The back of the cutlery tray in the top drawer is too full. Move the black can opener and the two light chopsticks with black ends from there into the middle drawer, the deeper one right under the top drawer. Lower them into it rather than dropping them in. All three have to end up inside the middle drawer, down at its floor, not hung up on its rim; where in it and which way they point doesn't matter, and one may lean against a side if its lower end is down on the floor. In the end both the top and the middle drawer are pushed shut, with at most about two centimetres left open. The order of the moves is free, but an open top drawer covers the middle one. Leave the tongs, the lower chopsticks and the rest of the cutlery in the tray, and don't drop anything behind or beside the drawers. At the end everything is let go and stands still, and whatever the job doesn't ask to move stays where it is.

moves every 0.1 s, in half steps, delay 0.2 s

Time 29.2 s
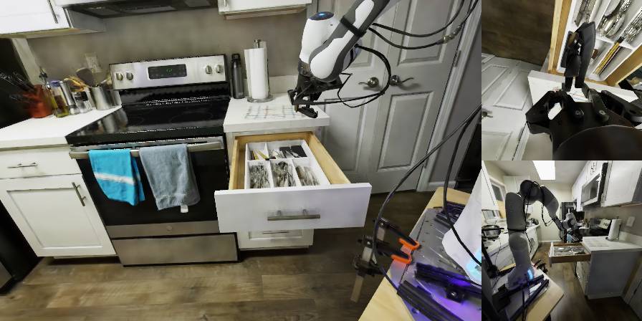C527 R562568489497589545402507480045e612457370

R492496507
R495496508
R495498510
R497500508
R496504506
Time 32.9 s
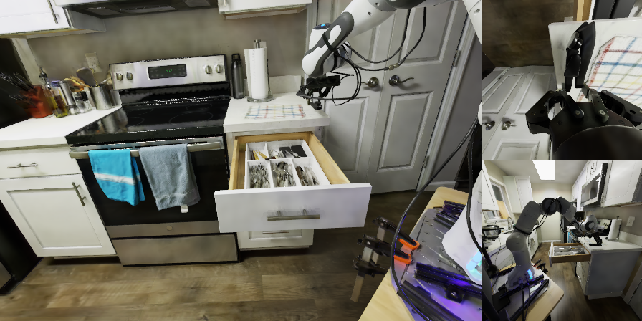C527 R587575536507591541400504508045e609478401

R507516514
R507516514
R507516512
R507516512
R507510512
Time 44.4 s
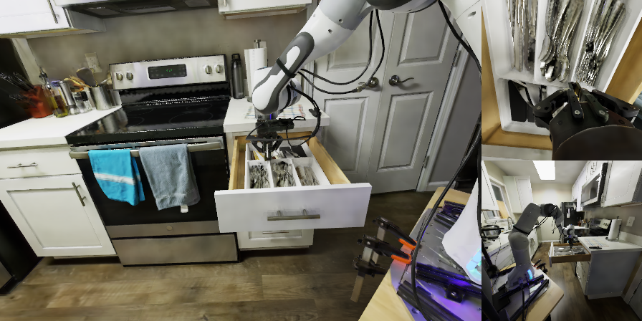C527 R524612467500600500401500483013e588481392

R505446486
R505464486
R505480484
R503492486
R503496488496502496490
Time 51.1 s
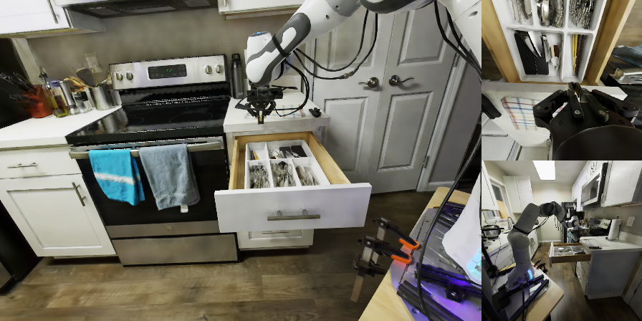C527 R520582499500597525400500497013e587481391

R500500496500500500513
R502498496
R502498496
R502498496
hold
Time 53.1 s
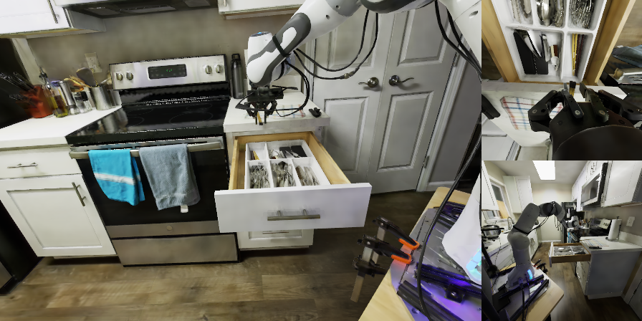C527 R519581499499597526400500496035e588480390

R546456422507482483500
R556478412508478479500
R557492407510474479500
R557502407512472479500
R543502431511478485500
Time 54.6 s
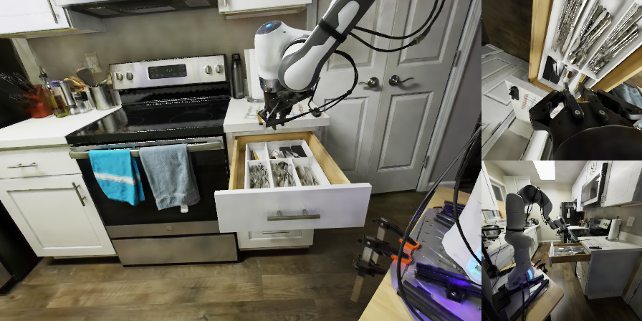C527 R534575459512591541411528464030e603457364

R510494423515476487493
R505494439513480489500
R507492433513480489500
R509490431515478487500
R510490421517476483500
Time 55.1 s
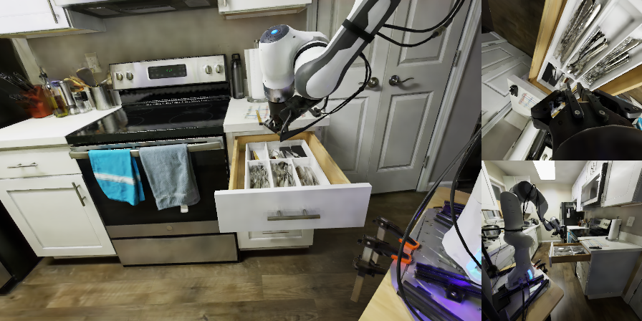C527 R537576445513587547419536455022e608454357

R507488439513482487500
R509486437515482485492
R511484437517480485492
R513486427519478483494
R506486443515482487500
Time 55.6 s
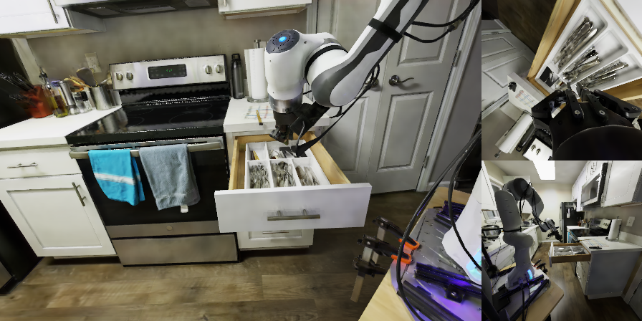C527 R539578430514584552428545446016e613452352

R506484441517482487500
R505484439517480485500
R507486429519476483500
R502484446517480487500
R502484444517480489492
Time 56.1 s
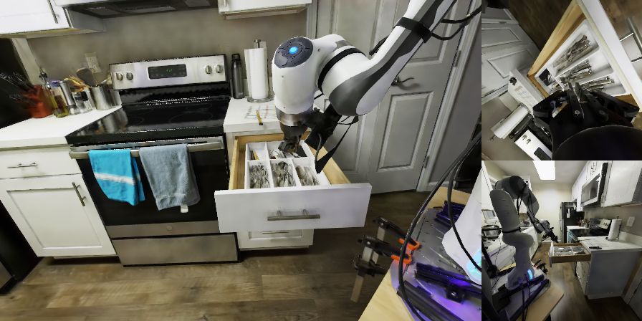C527 R541579416514580558440554441013e617451347

R502484442519478487492
R503486430519476485494
R498484446517480489500
R496490444519478489500
R496498442519476489500
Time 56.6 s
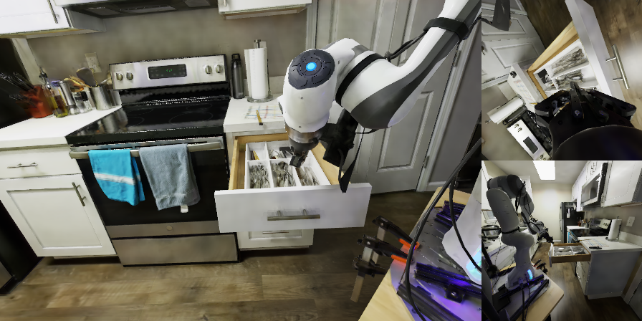C527 R544581402514575564454562437005e620451342

R495506434519474487490
R493522430521472484495
R489534433521470482496
R484542441521470482500
R478560451519472483500
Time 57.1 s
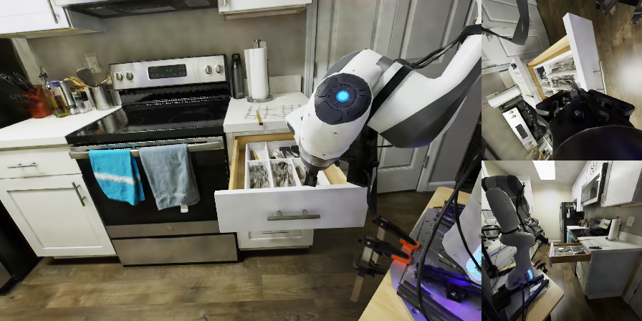C527 R547584388511569571470570436000e620451339

R473574458519472483500
R471586462517472483500
R466566472513480489500
R461566489511482491500
R454560505510486493500
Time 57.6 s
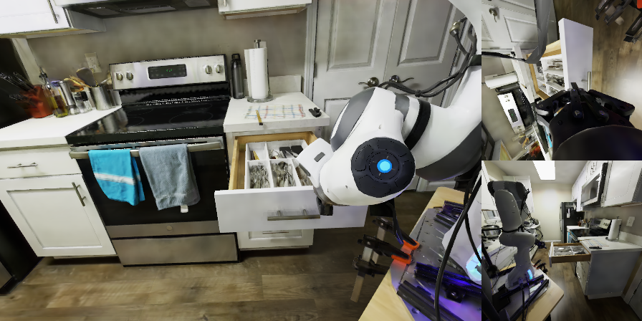C527 R550595379506562578490578439000e609453340

R455558513510486495500
R457552513508490497500
R459544519506494500500
R460534523
R460526525
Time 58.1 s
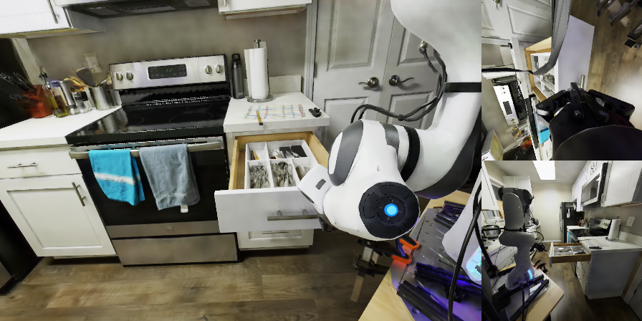C527 R550603379503558581499581442000e596457342

R462520525
R462518525
R464518523
R464518523
R463518519
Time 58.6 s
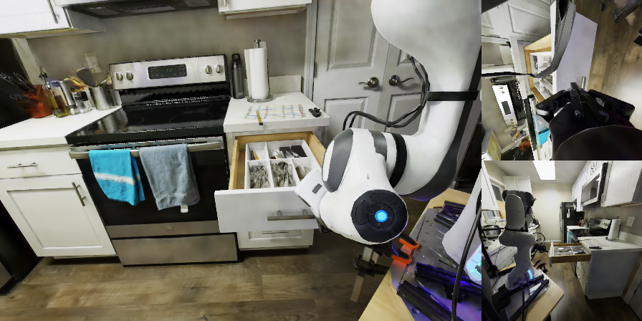C527 R549607383503558582501582442000e591459344

R463516515
R463514509
R462514505
R462512505500498506500
R462512505500498506500
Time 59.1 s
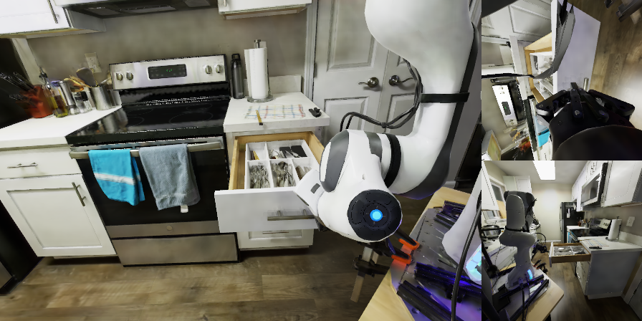C527 R549608385503557582501582443000e589460345

R470510504
R480510501
R490506499
R496500496
R500496496
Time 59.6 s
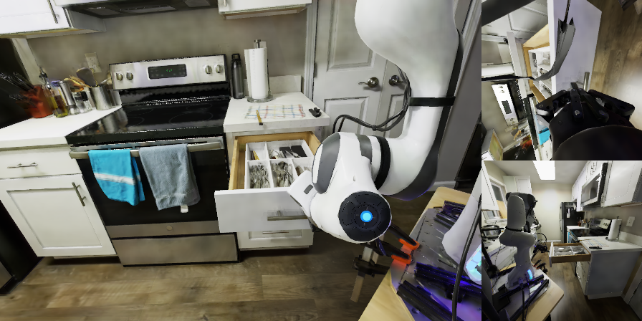C527 R545610386502557582499582443000e587461347

R502492498
R504492500
R504494502
R504494502
R504494502
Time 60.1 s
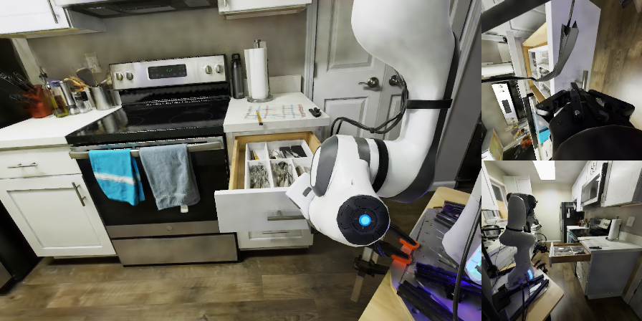C527 R544610386501557582499582443000e586462347

R504494500
R504494500
R504496500
R505496514
R504496528
R503498540
R502500548
R502504558
R503504572
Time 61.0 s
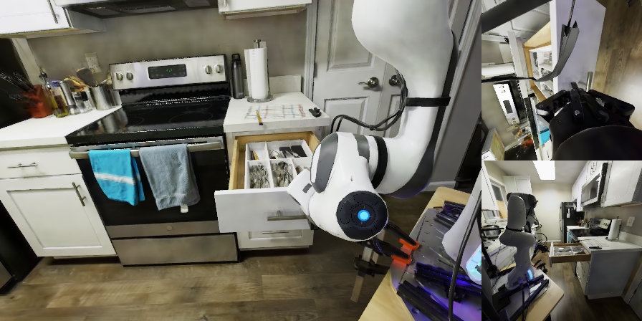C527 R545609389501556583499583444000e587462348

R503504592
R504504608
R504504606
R504504610
R502504610
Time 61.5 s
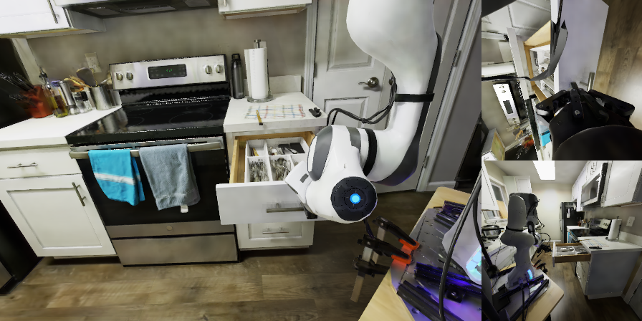C527 R545609398500556583499583444000e587462352

R500506610
R499508590496500494500
R497508592498500494500
R495512597498500494500
R494514605
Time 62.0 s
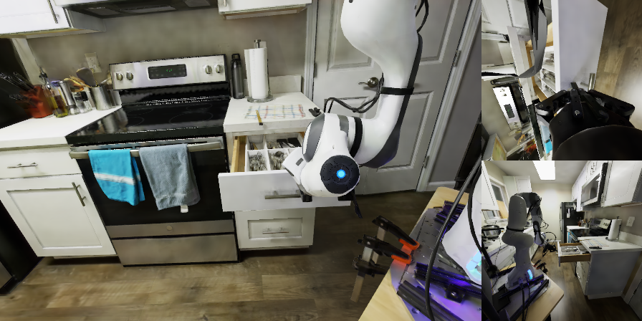C527 R546608417500556583497583444000e589462358

R495516591
R493516599
R494518603
R494518609496498496500
R493518593496498496500
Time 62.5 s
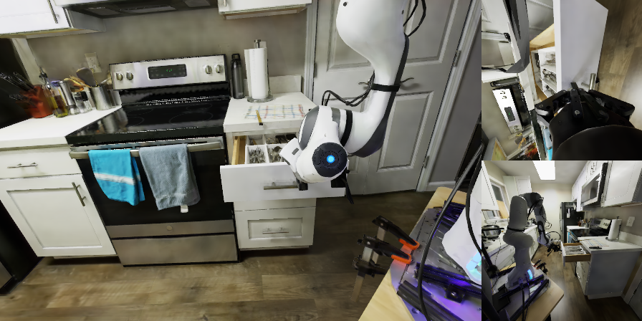C527 R546607431501556583497583444000e590463363

R493518599496498494500
R494520603498498494500
R492522609496498494500
R493522593498498496500
R493522597496498496500
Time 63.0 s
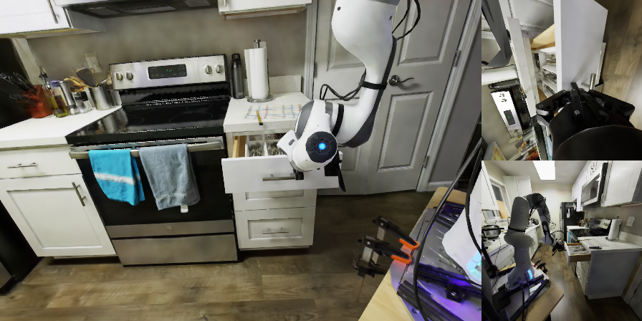C527 R547607445501556583497583444000e590465369

R494522601496498494500
R492522607496496494500
R493522591496496494500
R493522597498496494500
R494524601498496494500
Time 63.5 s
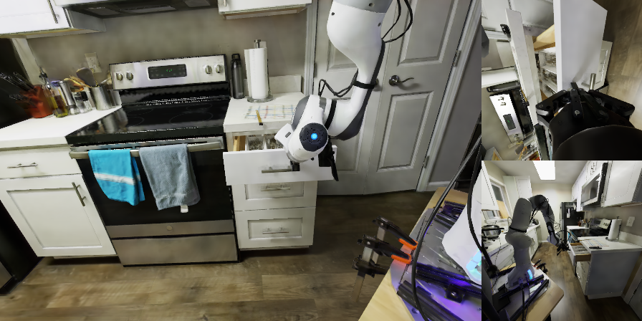C527 R547607461501556583497583444000e589468375

R492524609496496496500
R493524593496496496500
R493524597496496496500
R494524601498496494500
R492526607496494494500
